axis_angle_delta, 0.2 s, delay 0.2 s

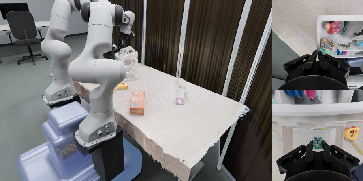R 426 266 100, 19 -9 -98, -41 -91 0, 31. L 561 337 221, -36 15 -92, -40 -92 1, 5. Camera -357 -892 650, 59 64 -49, 73 -68 0

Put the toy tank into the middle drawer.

right position: 0.1 0.2 -0.1; rotation: 0.70 -0.67 0.26 0.2; gripper: 0.0
left position: 0.0 0.0 0.0; rotation: 0.02 -1.00 -0.10 0.1; gripper: 0.0
